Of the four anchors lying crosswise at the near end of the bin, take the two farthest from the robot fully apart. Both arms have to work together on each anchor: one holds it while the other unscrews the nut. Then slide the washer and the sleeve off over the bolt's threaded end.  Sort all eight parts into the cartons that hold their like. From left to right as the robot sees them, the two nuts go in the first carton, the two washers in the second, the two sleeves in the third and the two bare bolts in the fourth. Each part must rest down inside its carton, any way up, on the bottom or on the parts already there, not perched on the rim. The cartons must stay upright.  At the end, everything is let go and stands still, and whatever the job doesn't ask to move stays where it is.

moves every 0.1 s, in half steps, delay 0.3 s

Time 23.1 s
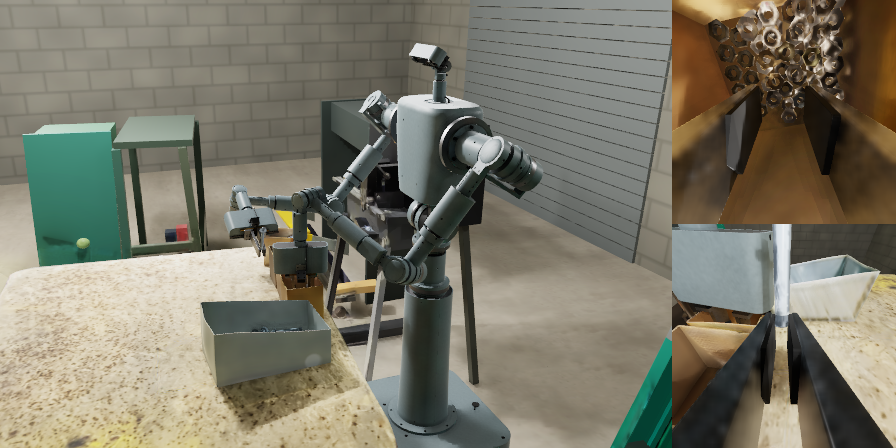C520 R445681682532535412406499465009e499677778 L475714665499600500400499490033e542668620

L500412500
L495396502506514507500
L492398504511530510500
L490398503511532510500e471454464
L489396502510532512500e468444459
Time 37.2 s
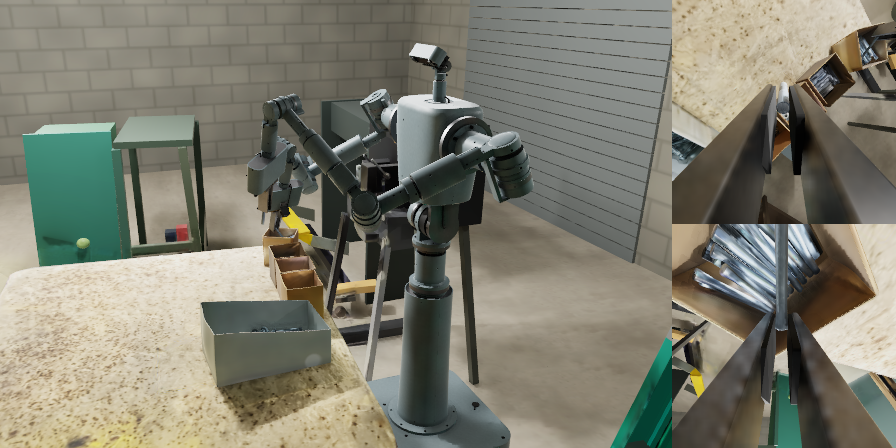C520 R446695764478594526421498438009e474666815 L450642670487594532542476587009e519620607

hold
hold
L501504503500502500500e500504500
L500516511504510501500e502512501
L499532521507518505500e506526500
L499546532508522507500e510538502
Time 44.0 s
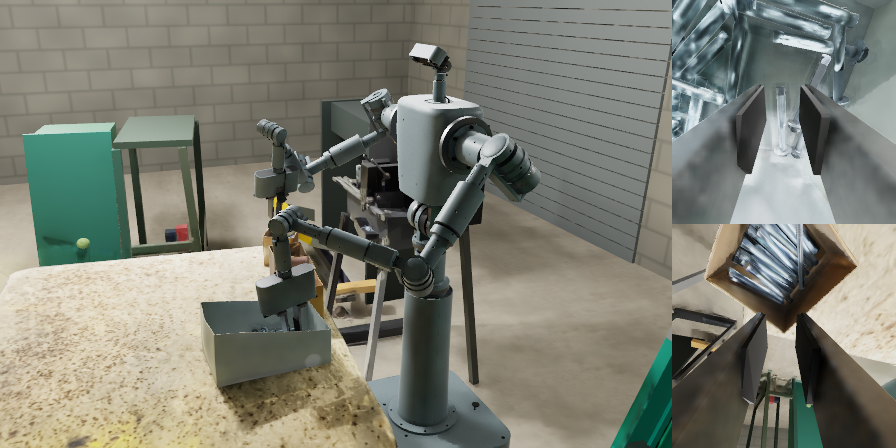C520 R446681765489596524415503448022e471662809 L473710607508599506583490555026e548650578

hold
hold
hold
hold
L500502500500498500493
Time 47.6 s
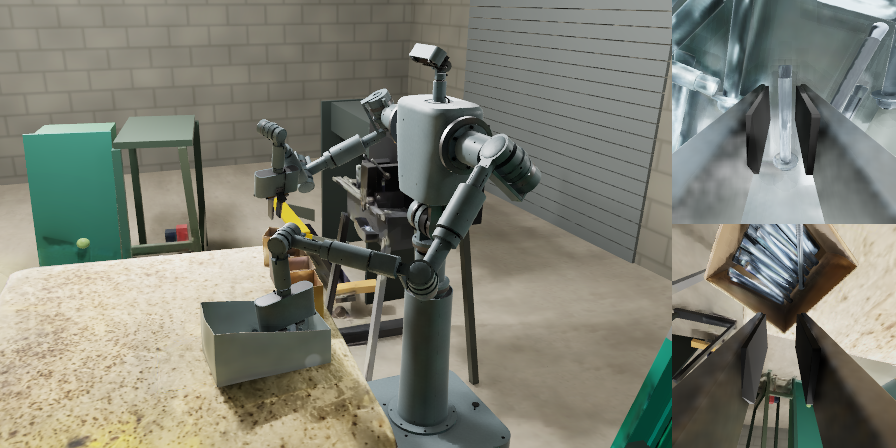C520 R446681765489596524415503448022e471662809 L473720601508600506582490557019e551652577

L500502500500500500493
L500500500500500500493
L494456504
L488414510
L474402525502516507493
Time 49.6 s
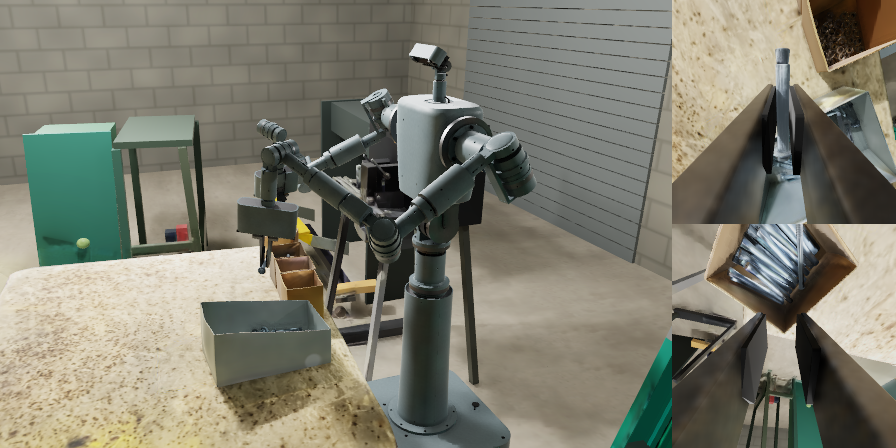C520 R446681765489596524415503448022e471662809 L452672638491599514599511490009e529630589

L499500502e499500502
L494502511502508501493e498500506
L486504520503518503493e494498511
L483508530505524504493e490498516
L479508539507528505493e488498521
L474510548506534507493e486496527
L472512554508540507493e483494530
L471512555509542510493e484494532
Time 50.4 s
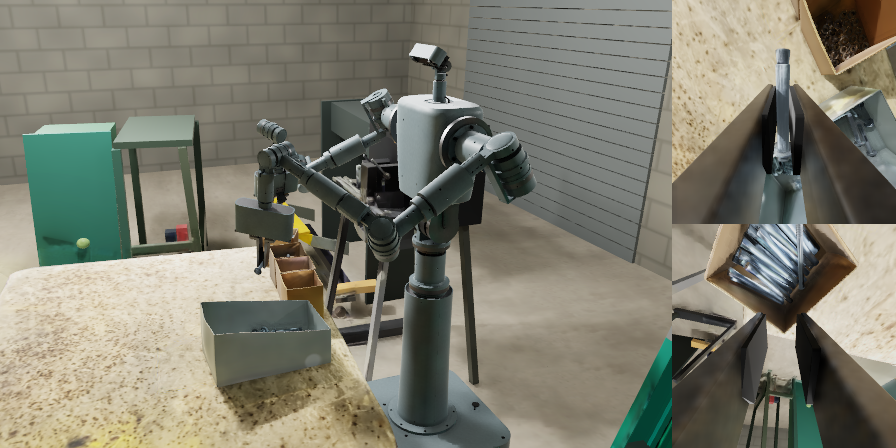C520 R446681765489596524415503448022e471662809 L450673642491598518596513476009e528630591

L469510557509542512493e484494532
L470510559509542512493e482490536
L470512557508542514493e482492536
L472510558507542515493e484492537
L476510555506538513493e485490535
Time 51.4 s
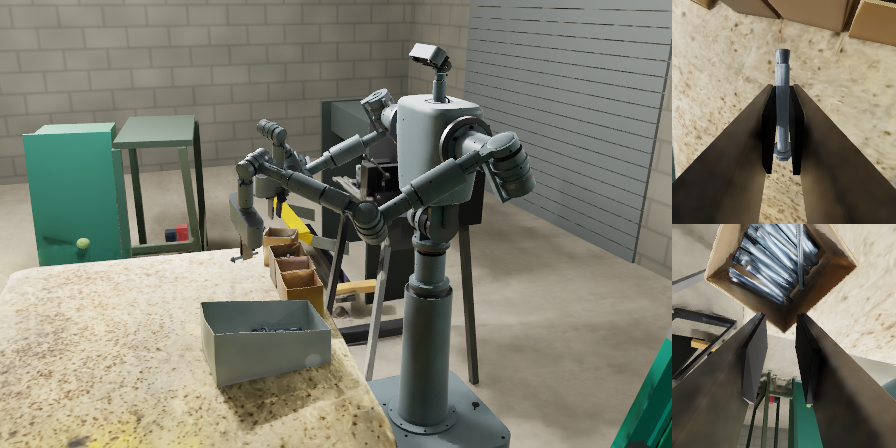C520 R446681765489596524415503448022e471662809 L434679671491592538547538420009e520626608

L495502513500508504493e497498508
L499500504e499500504
hold
hold
hold
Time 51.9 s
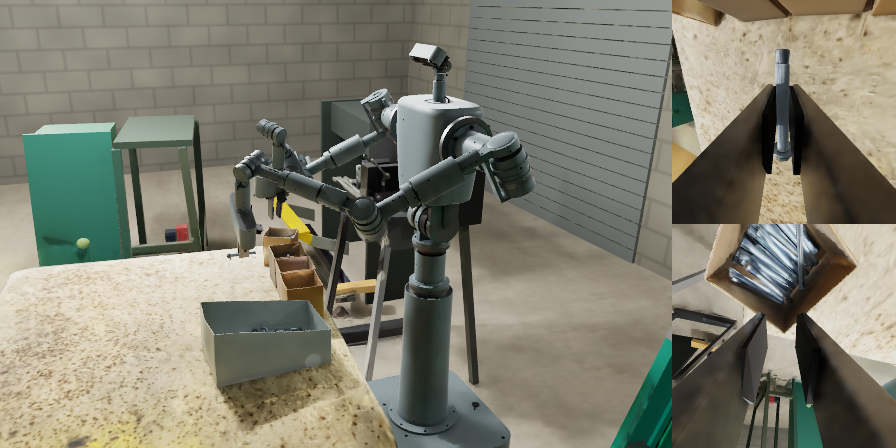C520 R446681765489596524415503448022e471662809 L431681677490591541532542415009e519625612

hold
R498500493496502500500e501502496
R496500471487510500500e505504487
R494498447476522495500e511508470
R492496423465532491500e517512455
R492494401459542485500e523514444
R489490390453550478500e528512436
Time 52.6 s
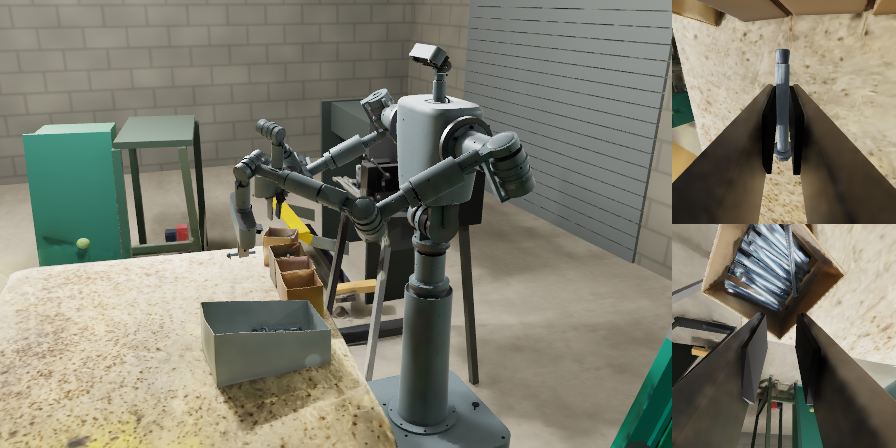C520 R446681761490598518412500453022e472663806 L431680677490591541531542415009e519625613

R491488380449556471500e534514431
R490488377449562460500e539512429
R493488374450564450500e545512425
R495488381455562443500e546508427
R495490387458560435500e549506431
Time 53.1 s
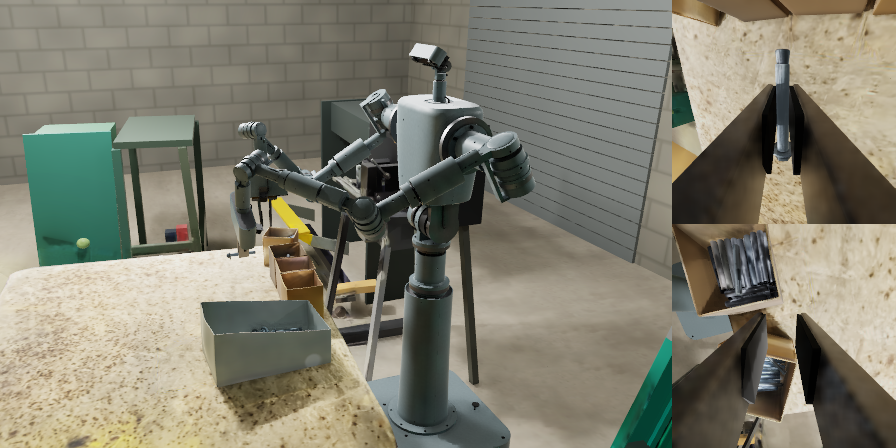C520 R442679732508597475400508498022e479667791 L431680677490591541531542415009e519625613

R497496397462556431500e549504437
R501498404467550428500e549502441
R504504419474542431500e544500450
R505506429478534437500e539498457
R506508443483526447500e534498466
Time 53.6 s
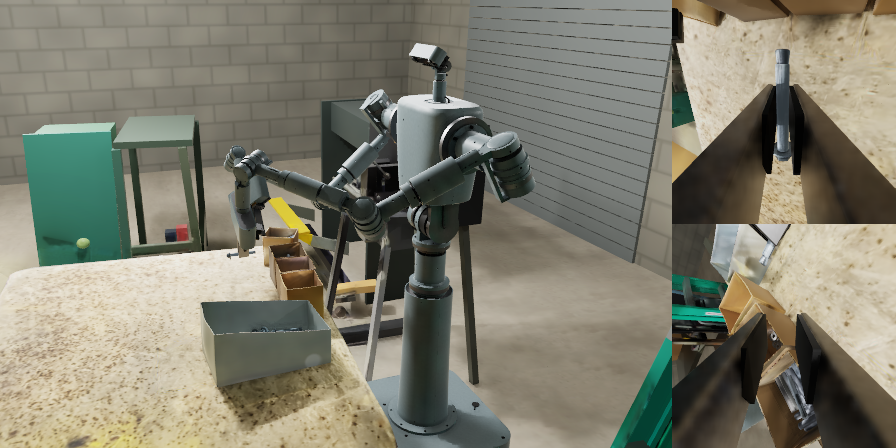C520 R440676701528565429435567535022e491668773 L431680677490591541531542415009e519625613

R504506459487518459500e525500477
R506504479494510476500e515500488
R503502492498504493500e507500494
hold
hold
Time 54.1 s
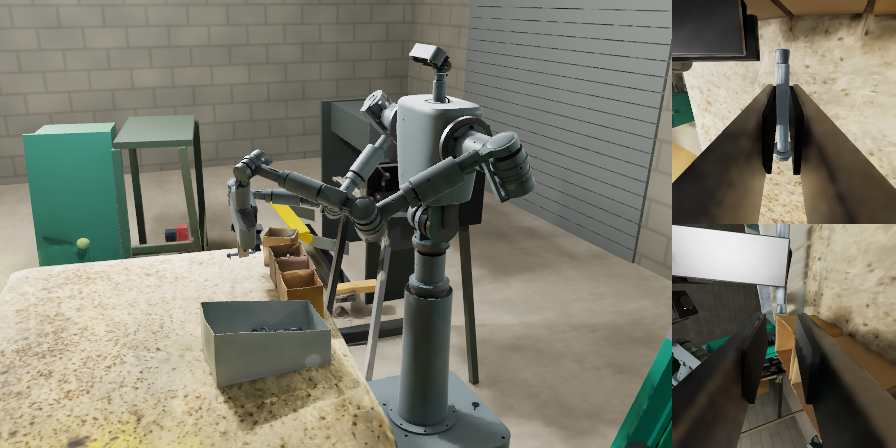C520 R441678686532536413485593533022e500668763 L431680677490591541531542415009e519625613

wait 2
R502504490e501498496
R507514470e505498491
R510514467e508498490
R506508483e504498495
R501502496
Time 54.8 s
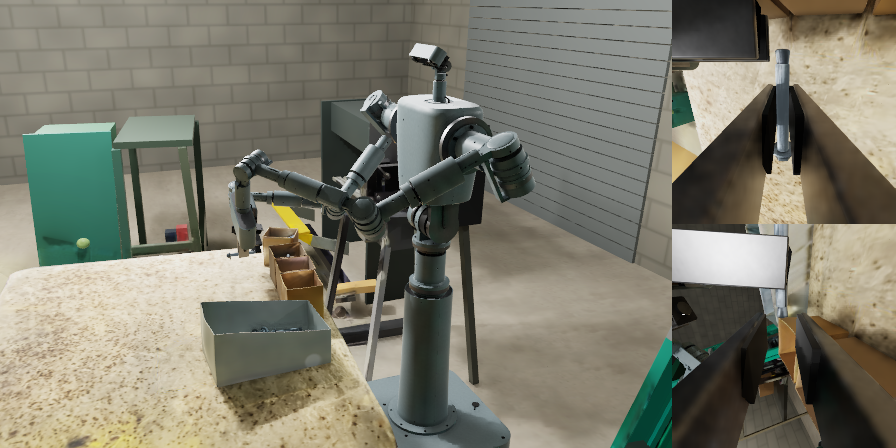C520 R441679683531535412487594533022e501668762 L431680677490591541531542415009e519625613

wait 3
R501500498
R503500497
R503500497
R503500497e496512518
R503500499500500500478e495512519
R502504501500498500478
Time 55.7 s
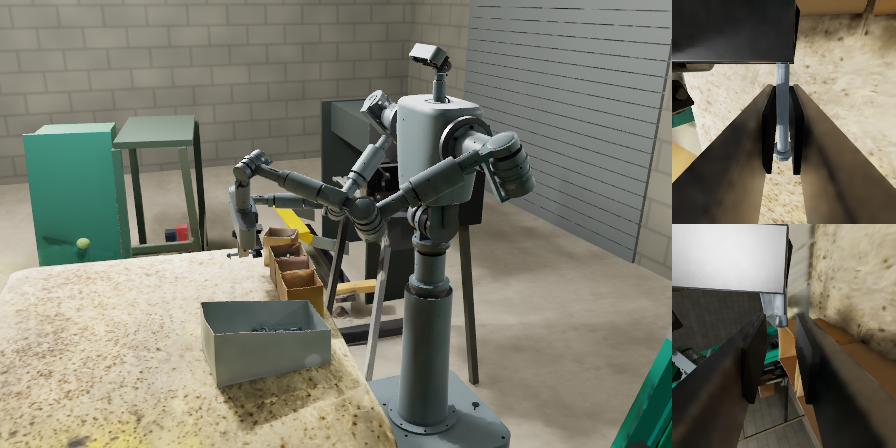C520 R442680680532535412488594532022e502668761 L431680677490591541531542415009e519625613

R500502500501500498492
R500500500500500500492
R500500500500500500492
hold
hold
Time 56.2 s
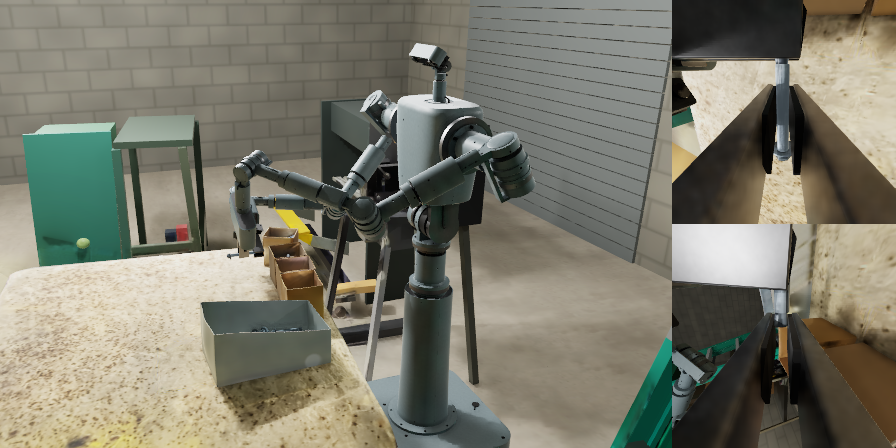C520 R443681679532534412487594532009e502669763 L431681677490591541532542415009e519625613

hold
hold
L500500500500500500523
L500500500500500500523
L500502500500500500512
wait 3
L509470493497516508500
L517442483493530512500
L524434481490532516500
L533438486490532516500
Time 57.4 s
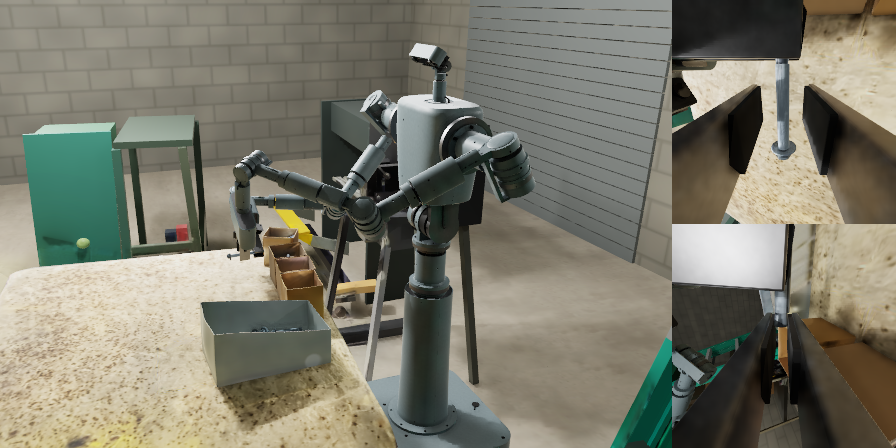C520 R443681679532535412487594532009e502669763 L432679677490591541529542414031e519625612

L539440491490534516500e505500481
L543442494492534516500e506506485
L537440492493534514500
L531440486491534514500
L514464492495518509500
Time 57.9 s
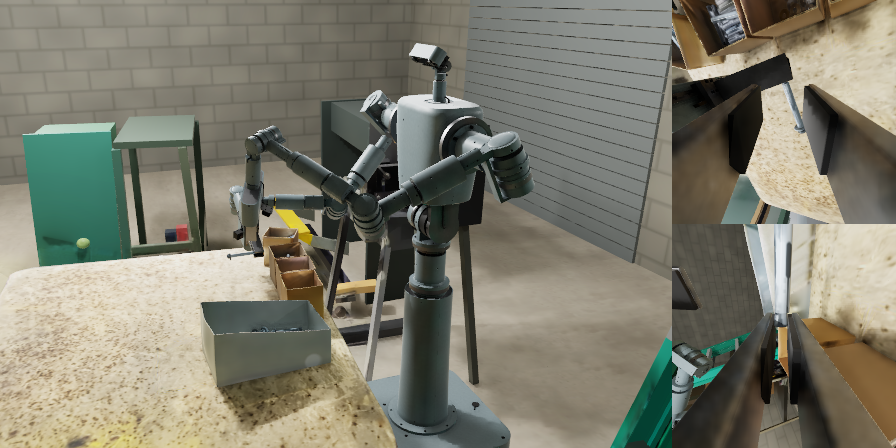C520 R443681679532535412487594532009e502669763 L440662674489593536494536407031e520621606

L501490498e501506503
Le500510504
hold
R500500500486484539492
R500500500471470579492
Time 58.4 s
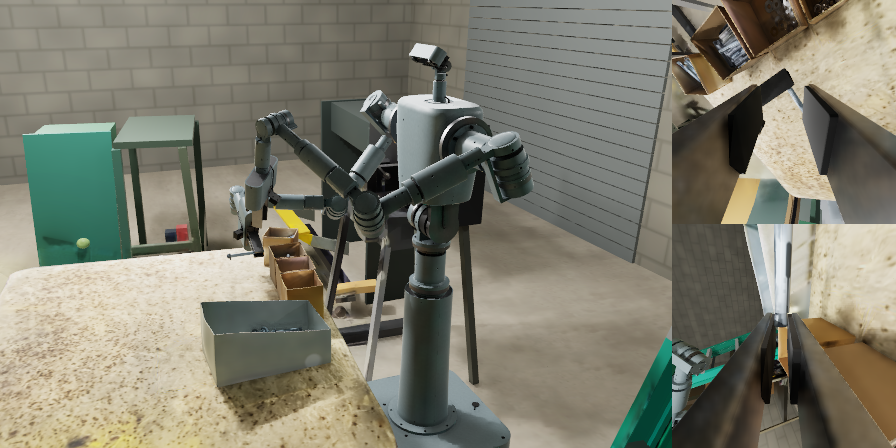C520 R443681679532535412487594532009e502670764 L445653672488594533475530408031e520619603

R500502500468466586492
R502502501468466588492
R499502502468466588492e488518538
R499500502468466586492e486516539
R501506503470466587492
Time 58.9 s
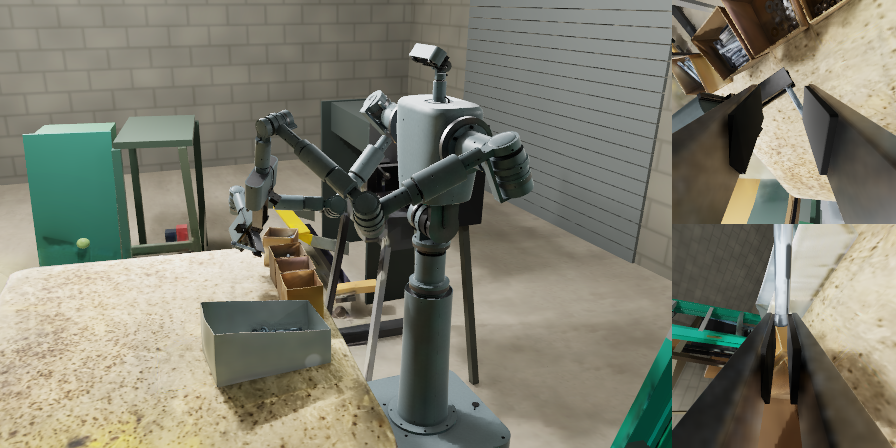C520 R443680679532534412434575505009e501671767 L445653672488594533475530408031e520619604

R500502500469466589492
R499502502483482547492
R499502502497496509492
hold
hold
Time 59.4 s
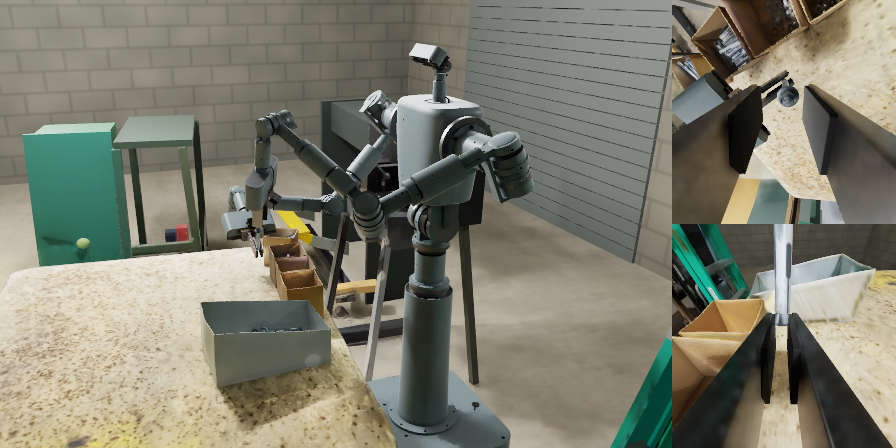C520 R443680679532534412406501466009e498674774 L445653672488594533475530408031e520619604

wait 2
L501512503499510504500e503508499
L501530509494526511500e504516500
L501536509493528512500e504518500
L500520504498514506500e503510497
L500504500
hold
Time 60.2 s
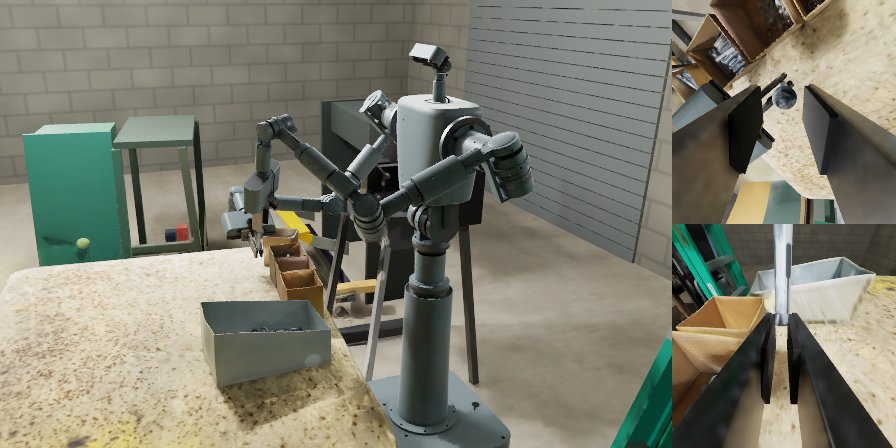C520 R443681679532534412406499465009e498674775 L446657673488594532463526411031e520621604

hold
hold
L500500500500500500479
L500500500500500500479
L500500500500500500493
hold
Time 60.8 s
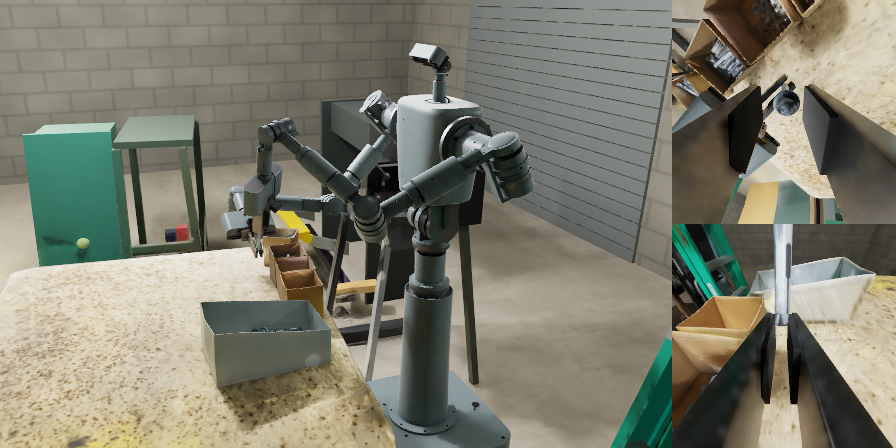C520 R443681679532534412406499465009e498674775 L446659674488594532459525412024e521622604

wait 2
L500500500506456485500
L500498500511410470500
L500498500512402468500
L500500500512404466500
L500498500512404466500e500524528
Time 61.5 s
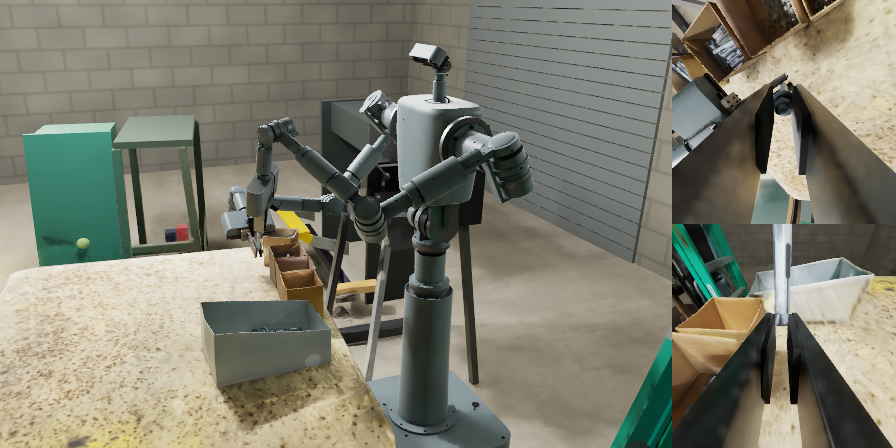C520 R442680679532534412406499466009e498674775 L445658673487594532484530406013e521623604

L501498503512404468500e500526530
L500500504512402466500
L501500503512404466500
L499498502512404468500
L500498500512402466500
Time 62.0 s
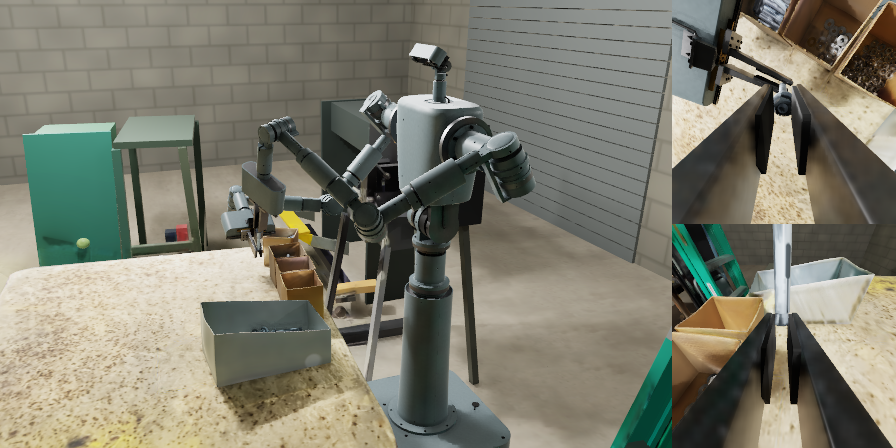C520 R443680679532535412406499466009e498674775 L445658673487594532575530442013e521628610

L501498503514402467500
L501498503514404469500e502508507
L502500501512402466500e501502503
L501500498512402466500
L500498500512404466500
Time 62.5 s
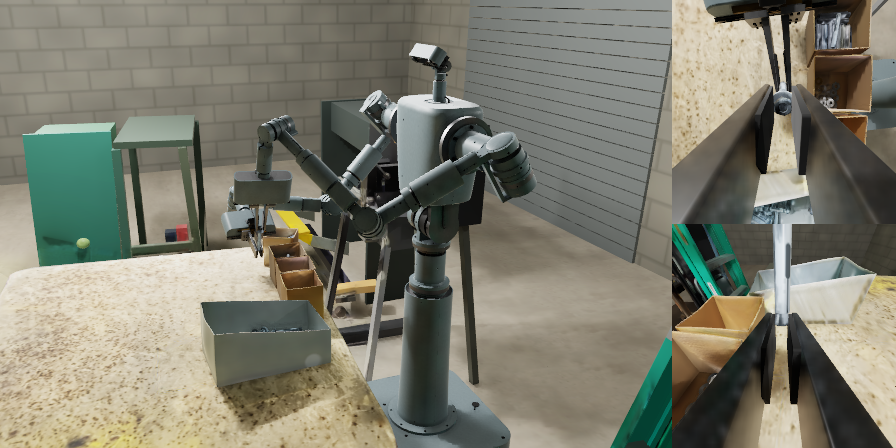C520 R443681679532535412406498465009e498674775 L445658673487594533594501534013e521632617

L499498502512402466500
L499498502512402466500e499504508
L501500503514404467500e501500498
L501498496512402468500
L500498500512402466500
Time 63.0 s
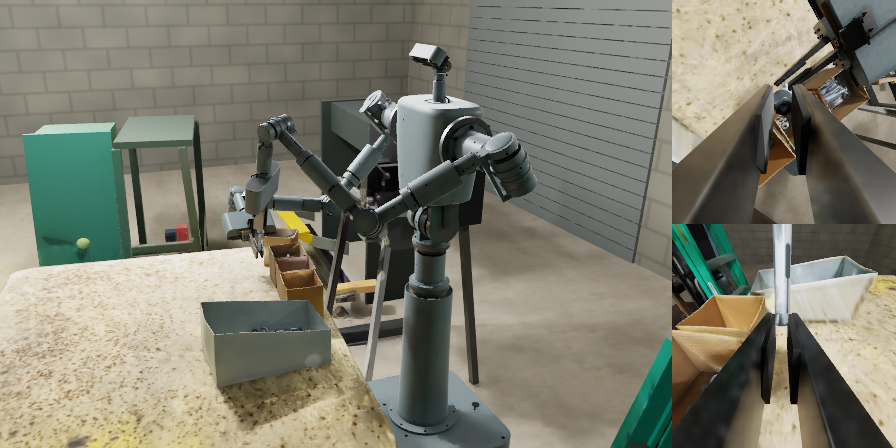C520 R443681679533535412406499465009e498674775 L446657673487594532522471593013e521635622

L499498502512402466500
L501498503512402466500e500500504
L501498503514404467500e500498494
L500500496510404467500
L500500500512402466500
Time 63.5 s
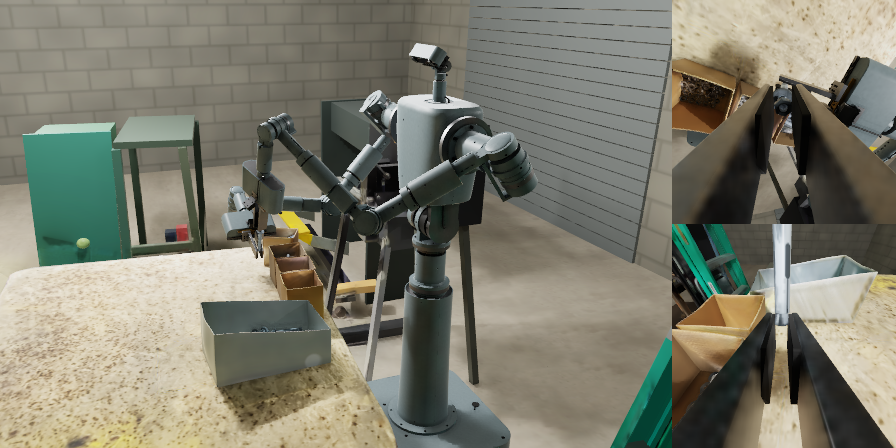C520 R443681679532535412406499465009e498675775 L446657673487594532428469562013e521637627

L500498504514402467500e502504518
L501498503512402466500e500500511
L501500498511402466500
L502480494507448481500
L505462491503492497500
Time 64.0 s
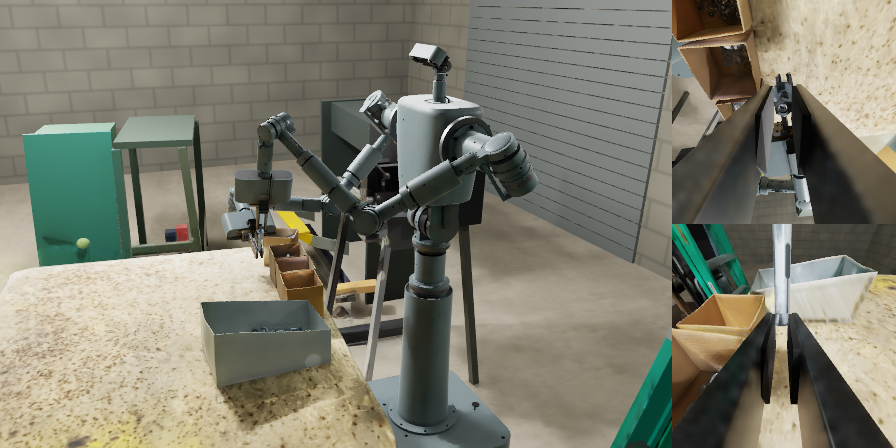C520 R443681679532535412406499465009e498675775 L446657673487594532404497471013e521637631

L542448485491514501500
L581440483481528499500
L589436484477530500500e491476490
L589438484478530501500e489474494
L547464494489518500500
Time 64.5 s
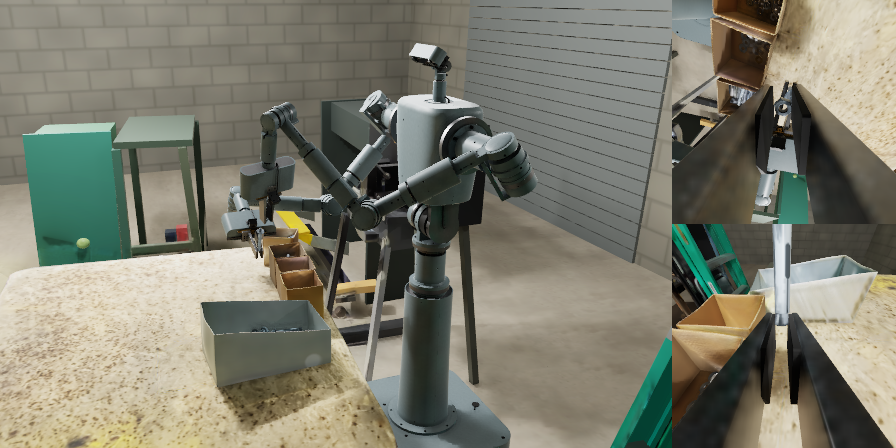C520 R443681679532535412406499465009e498675775 L453649669491596528415507448013e520635633

L509490499
hold
hold
hold
L494532498497500501500e507518494
